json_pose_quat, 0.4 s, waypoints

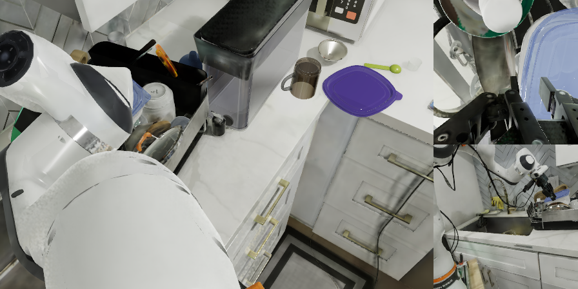R 697 25 188, 41 -28 -87, 82 52 22, 29. Camera 159 1 765, 58 -19 -79, -31 -95 0
{"arm": {"position": [0.697, 0.025, 0.188], "rotation": [0.257, 0.488, 0.834, -0.018], "gripper": 0.029}}

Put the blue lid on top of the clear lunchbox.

{"arm": {"position": [0.670, 0.019, 0.236], "gripper": 0.030}}
